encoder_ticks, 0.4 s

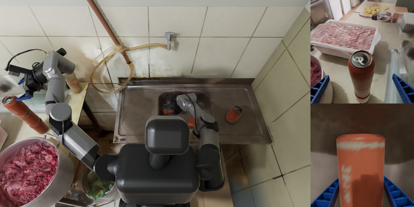R joints -68 -27 55 -36 104 -53 -1, 564 -124 37, 28 26 -92, 90 25 34, 67. L joints -112 78 -96 -47 46 106 6, 350 687 548, -27 86 -42, 95 30 1, 101. Camera -190 9 1264, 55 0 -84, 0 -100 0
1277,1737,2672,1641,3233,1447,2039,67,769,2938,954,1515,2572,3255,2120,101

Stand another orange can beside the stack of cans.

1277,1699,2675,1564,3246,1422,2089,50,769,2938,954,1515,2572,3255,2120,101
